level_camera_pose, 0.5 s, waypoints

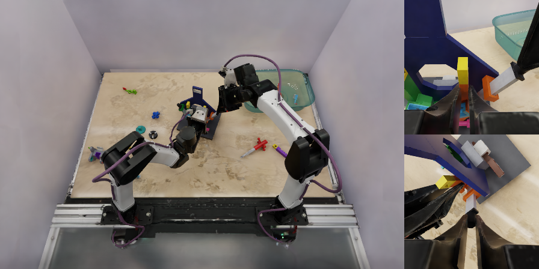R 75 759 538, -55 74 37, 80 35 49, 13. L 9 810 546, 33 0 95, 95 -1 -33, 10. Camera 954, 0 87 48, 100 0 0
R519690384445574537580535549013 L502702386533500595595499467010

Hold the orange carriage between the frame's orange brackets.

R518691384445575538581534548000 L503702386533499594594499467000
